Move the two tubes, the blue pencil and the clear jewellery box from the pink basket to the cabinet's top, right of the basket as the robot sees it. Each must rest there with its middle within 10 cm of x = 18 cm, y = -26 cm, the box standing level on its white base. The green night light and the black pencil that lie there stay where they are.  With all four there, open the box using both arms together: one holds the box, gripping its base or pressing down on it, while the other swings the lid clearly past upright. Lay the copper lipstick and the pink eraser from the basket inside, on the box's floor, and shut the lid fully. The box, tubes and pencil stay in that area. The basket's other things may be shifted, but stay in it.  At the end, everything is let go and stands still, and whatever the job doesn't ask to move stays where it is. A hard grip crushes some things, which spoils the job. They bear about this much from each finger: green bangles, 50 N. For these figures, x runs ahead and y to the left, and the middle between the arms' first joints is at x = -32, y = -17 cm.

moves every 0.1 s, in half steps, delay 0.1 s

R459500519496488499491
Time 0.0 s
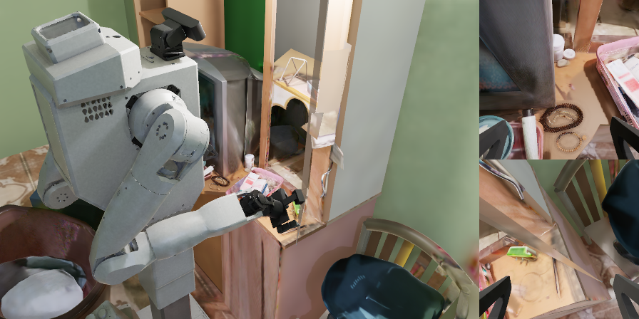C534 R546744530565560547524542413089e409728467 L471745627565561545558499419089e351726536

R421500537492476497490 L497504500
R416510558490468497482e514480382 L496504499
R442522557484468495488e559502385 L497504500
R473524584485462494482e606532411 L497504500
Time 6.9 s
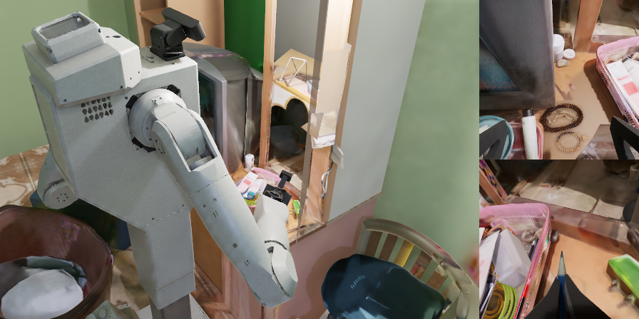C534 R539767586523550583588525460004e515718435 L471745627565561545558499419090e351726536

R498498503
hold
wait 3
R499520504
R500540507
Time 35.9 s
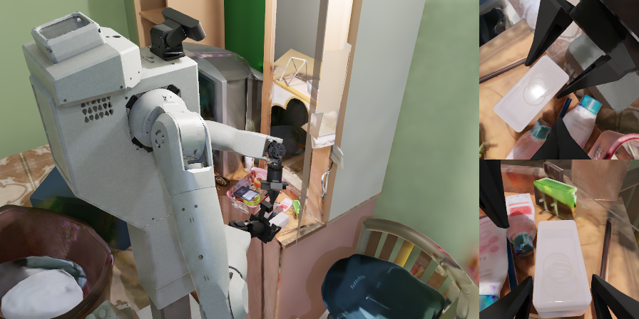C534 R534782557568541561567500426051e483724422 L531770567492588454400492501000e433720628

R492506497505516496500 L504530495
R484508498503508500500 L500526490
R489508495e465506504 L500520490502502501500e513490507
R491508491e466504500 L500516493e513486512
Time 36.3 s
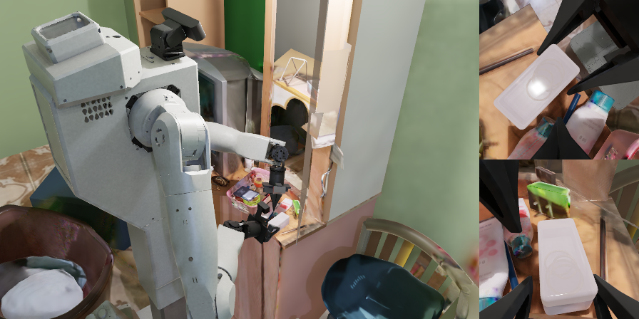C534 R533782557574537556561500421051e475727425 L532774568491589456401490500000e435720627

R490512490 L498512496
R484510498 L506502502
R496506499
hold
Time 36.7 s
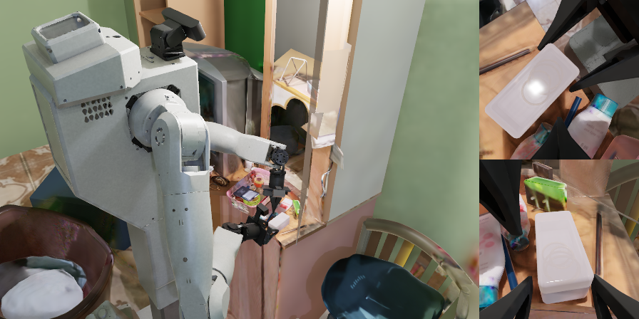C534 R532783555574537556560500420051e471727424 L532777567490589456401489500000e436719627

hold
hold
hold
hold
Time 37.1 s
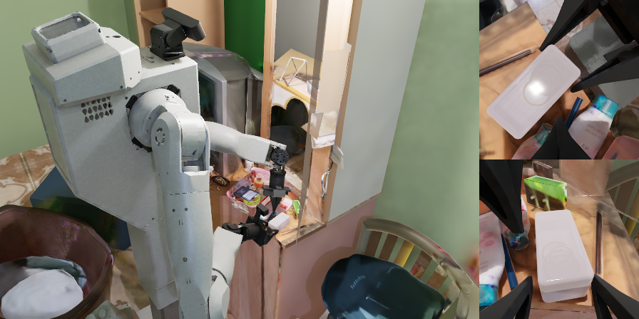C534 R532783555574538556560500420051e471727424 L532776567490589456401489500000e436719628

R495506494 L500506500
R493512490 L500514500
R494510491500500500492 L498518499
R496506495500500500492e474502501 L497518498499502502500
R497502498500500500486e473504503 L501518491
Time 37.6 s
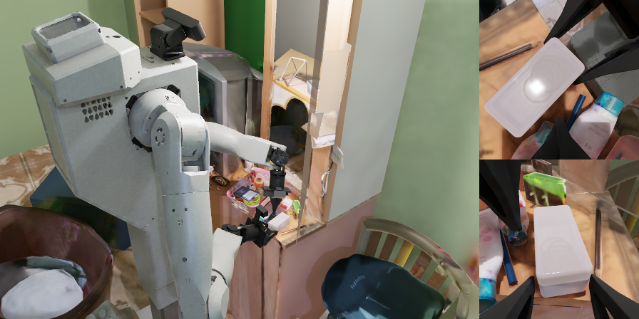C534 R532784555574537556560500420045e470727424 L533778568491589456401489500000e436719627

R495504496500502503491 L505520489
R493504500500500503492 L510514483
R496504499499500502492 L510506480
R497504500499500502492 L507498483e511496498
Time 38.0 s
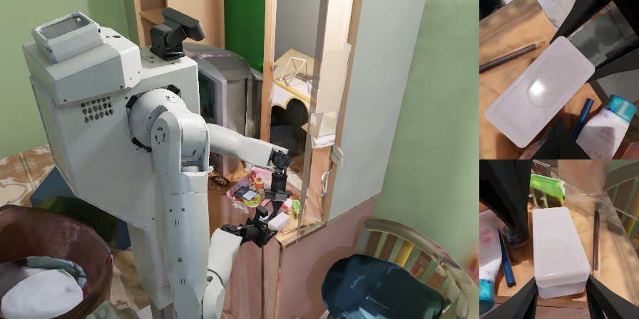C534 R532784554575537556560500420042e467728424 L534781567490589456401489500000e438719626

R497502500e480502503 L505490489498502496500e505494506
R497502500e478502504 L504482488495502494500
R493504500 L505472489493500493500
R494504501 L505468486490498490500
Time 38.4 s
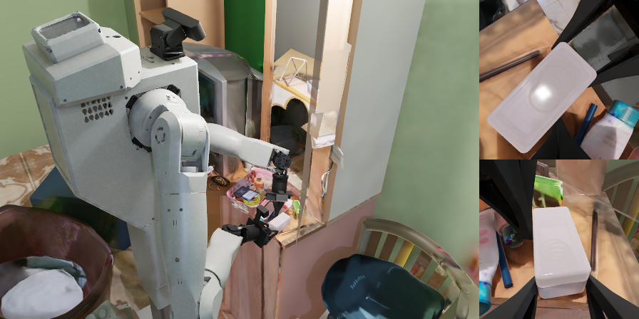C534 R532784554575537555559500420042e466728425 L535780566491589456400490501000e438718626

R496502502 L507466483488496489500
R496502502 L502472487487500488500
R496502502 L499476492487504488500
L484494508490504490500
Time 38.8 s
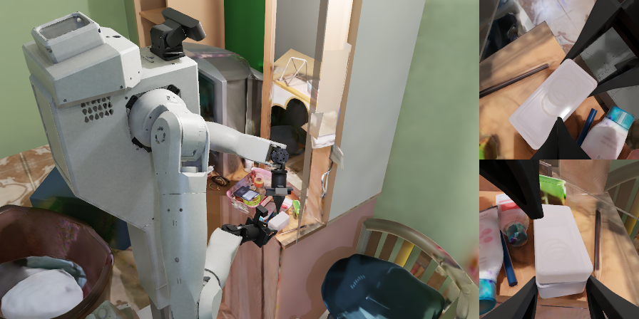C534 R531784555574537556560500420042e465728425 L536774564498586449400498500000e435719628

R504502495e484502501 L471512526491502491500
R504502495e483502503 L472528522494500495500
R501502496 L484536508495500496500
L495526496
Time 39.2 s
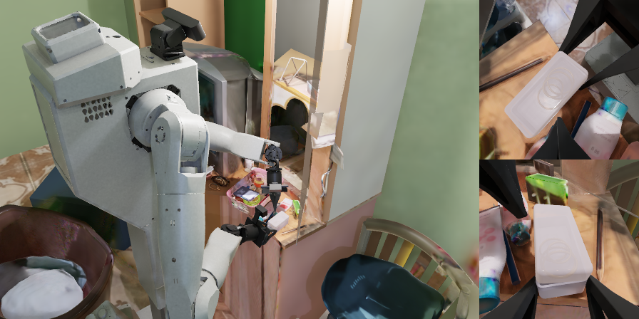C534 R531784555574537556560500420042e463728425 L534776568503583444400504501000e429720630

L499514492
L499504492
L499502494
L499502494
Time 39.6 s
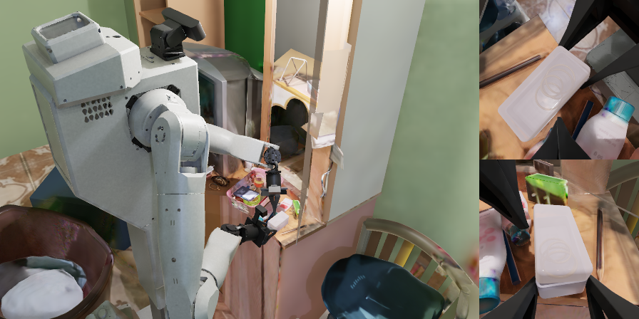C534 R531784555574537556560500420042e463728425 L534778567503582443400505501000e429721629

L499502494
L499502494
L498502496
L498502496
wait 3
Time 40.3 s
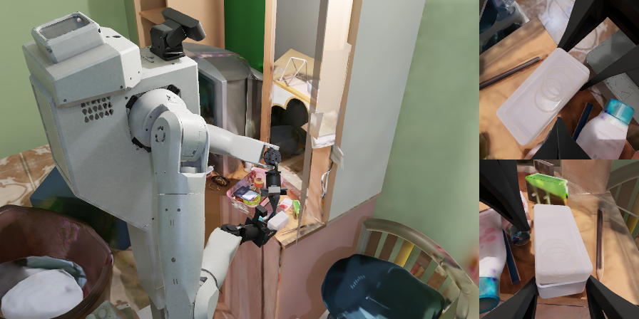C534 R531784555574537556561500420042e463728425 L533778567503582443400505502000e429721629

hold
R500500500500500500514 L498502499502500501500
R498500499500500500507 L497504500504500505500
R497498498 L496506499507500507500
R494498498 L497508500509500509500
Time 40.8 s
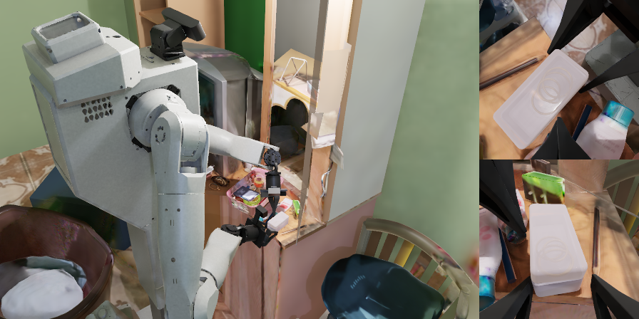C534 R531784554574538555560499420050e462728425 L533779566502583444400503502000e429721628

R494498498 L499506502509500509500
R494498501 L502502504510500507500
R496498502503500500485 L505500504508500506500
R496498502503500500485 L507500500
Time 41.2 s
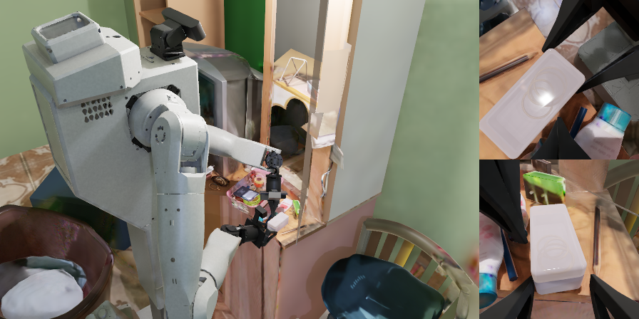C534 R531785554574538556560500420045e462728425 L532781566497586449400498503000e431721627

R500498500501500498493 L510500497
R502498501500500500493 L510498497
R502498501500500500493e489502505 L507494497
Re489502505 L508488496498498499500
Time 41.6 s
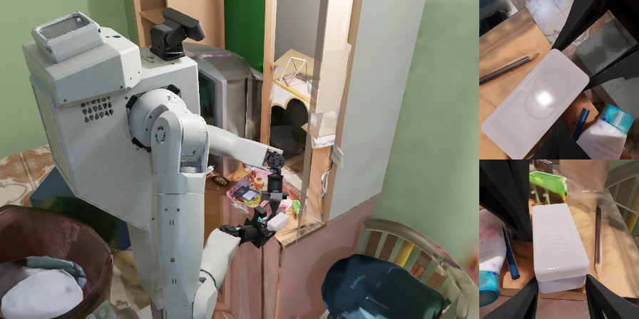C534 R530785554574537556560500420041e462728425 L532781565495586450400496503000e433720627

L509480494496498495500
L509478494493498493500
L510472493491496491500
L512476494493496490500
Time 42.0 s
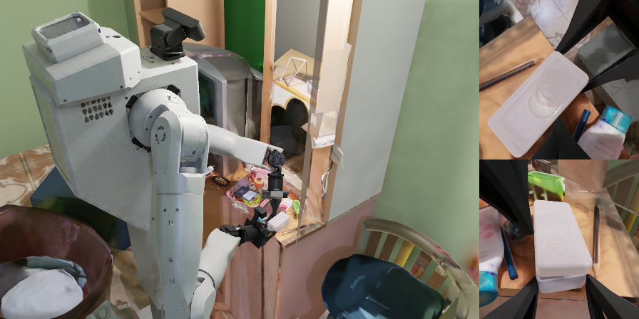C534 R530785553575537555560500420041e461728425 L533778565497585448400498502000e433720627

L504482498494498491500
L499486504493502493500
L488496513494502495500
L477504525
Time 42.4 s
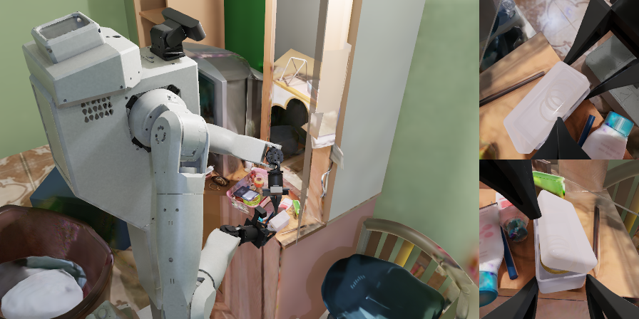C534 R531785553574537555560500420041e461728425 L534775564502582443400504503000e431721628

L482516521
L492522511
L500516503
L501510498
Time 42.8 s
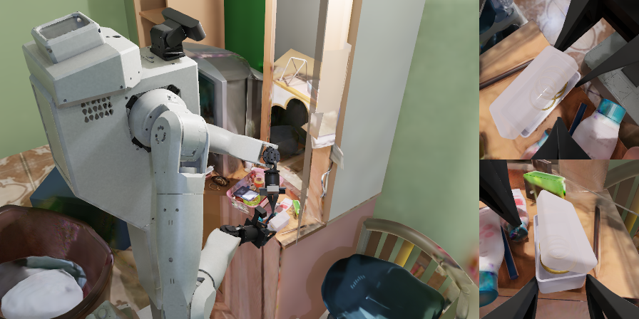C534 R531784554574537556560500420041e461728425 L532777567503582443400505502000e428721629

L501506498
hold
hold
hold
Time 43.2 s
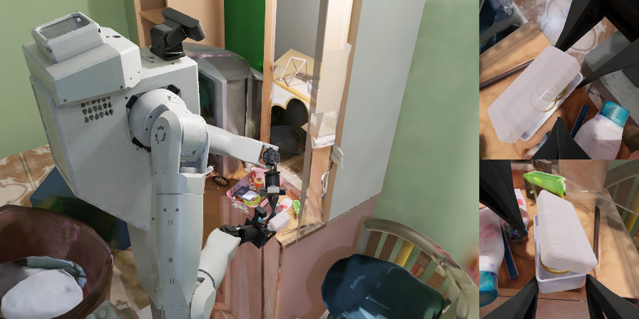C534 R531784554574537556560500420041e461728425 L532778567503582443400505502000e428721628

hold
L507500493500498497500
L515500483
L518490476495494496500
L520480472492492497500
L517480470488488496500
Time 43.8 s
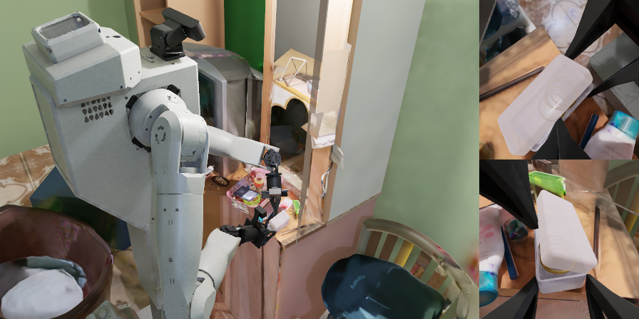C534 R531784554574537556560500420041e461728425 L535778564506581442400507500000e429722627

L519480467485486494500
L517488463481484491500
L515496462479484492500
L513506462480488493500
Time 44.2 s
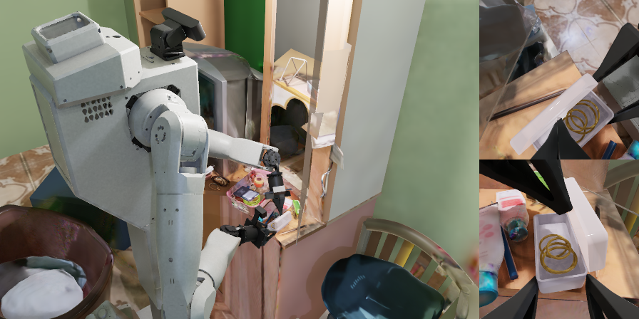C534 R531784554574537556560500420041e461728425 L540774558517574435401512488000e427725623

L513510465483492493500
L518514469483492493500
L518512471483492493500
L501498491493496500500
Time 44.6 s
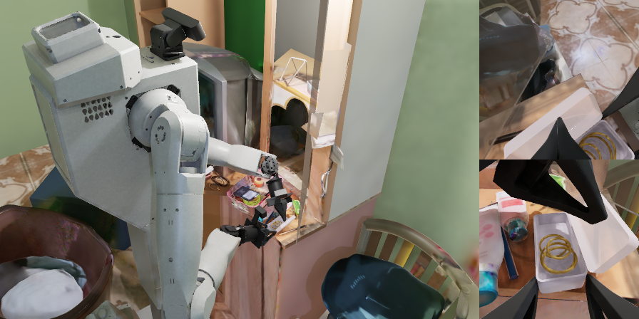C534 R531785554574537556560500420041e461728425 L543776552526564428403516480000e425729618

L487480508505502506500
R500500500500500500514 L478464531517510510500
R500500500500500500509 L480458552525516510500
R497498500500500500506 L475456566529512511500
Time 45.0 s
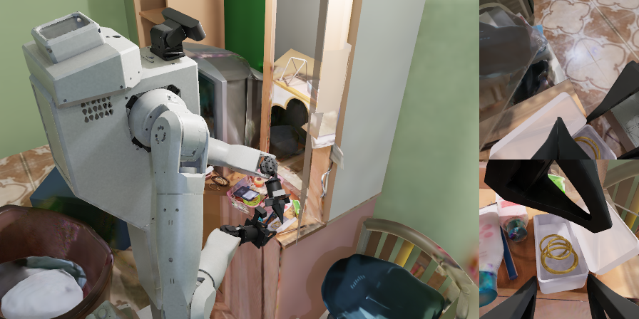C534 R531784553574537555560500420047e461728425 L539774552519568429402512485000e424728619

R496496499 L468456571529508514500
R483490490 L454470563523492516500
R471486479500498500500 L452486559515476516500
R463480469501486498500 L444498553512468514514e432500522
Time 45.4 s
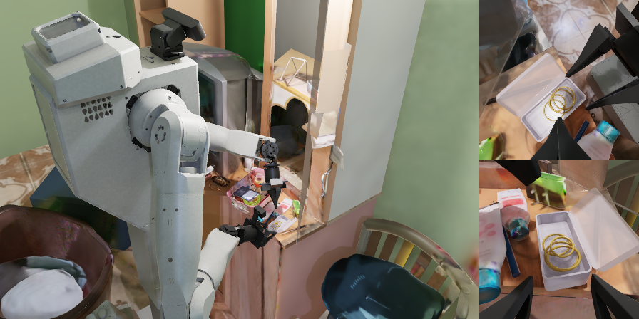C534 R529784553574538556560500420050e461727423 L533766564512581442401505486000e424722629

R465476463501474498500 L438506549511468515506e428504514
R472474460500468497500 L437506543510468517507
R479474460500470497500e539442432 L441502544510468517500
R487482473501480498500e522462456 L446498547509468514509
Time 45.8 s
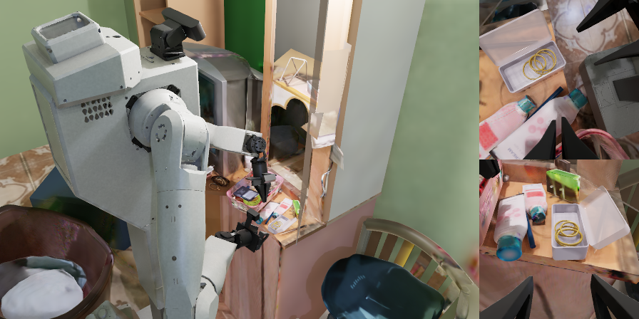C534 R521780546563538568573500432050e464719412 L523766573515586451407496465006e412722633

R493488483500492500500 L446498550511466513508
R491496496 L443506548511468515513
R499492502 L441512541511470515509
R500494503 L463520527506480509506e458508489
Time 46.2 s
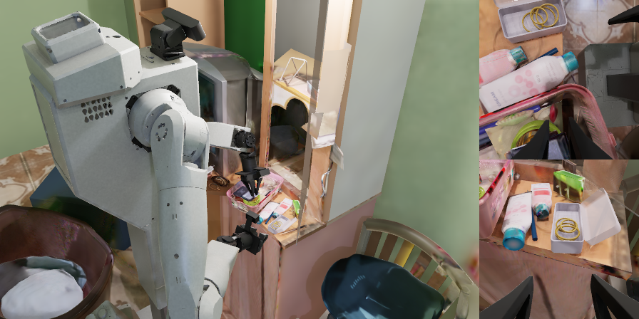C534 R520779543559538571577500437050e467714407 L513766582517591461418491444019e402721635

R500494503 L480526510502492504500e474514481
R500494503 L492524501
R500496503 L493514493
L500504497
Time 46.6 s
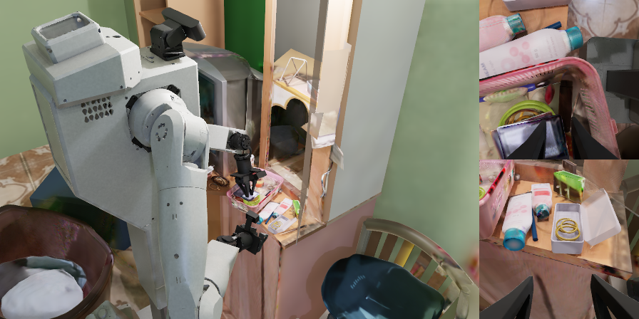C534 R520779543559538571577500437050e467714407 L510770585517592465422491438022e396722633

hold
hold
hold
hold
L485506494500500500487
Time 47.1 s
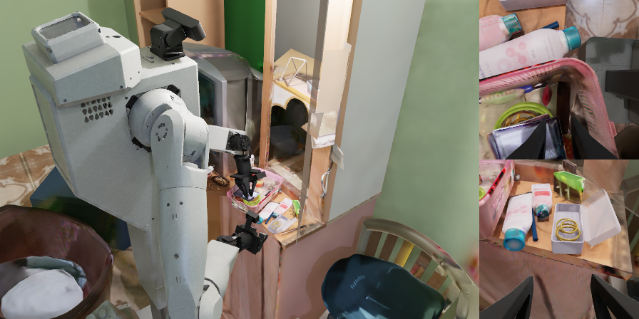C534 R520779543559538571577500437050e467714407 L510771585516592465422490438022e396722633

L468514489500498500487
L468540487499498502494
L476562492
L488550499
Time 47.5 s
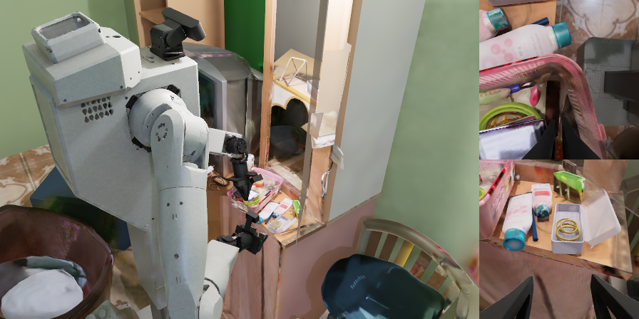C534 R520779543559538571577500437050e467714407 L506775583517592464422490438007e393723631

L497524498e492516477
L504506498500502500514e498514479
L510502500498500499514
L508504503500500500521
